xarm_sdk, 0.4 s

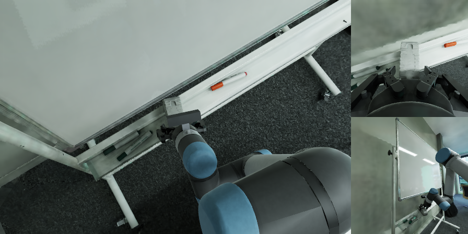R 563 5 60, 54 -15 -83, -36 -93 -6, 85. Camera 366 154 1025, 22 -16 -96, -57 -82 0
arm.set_servo_cartesian([563.1, 4.5, 59.5, -175.6, -33.8, -23.6])
arm.set_gripper_position(849)

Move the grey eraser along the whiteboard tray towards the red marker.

arm.set_servo_cartesian([573.3, 0.5, 49.9, -175.6, -34.1, -23.6])
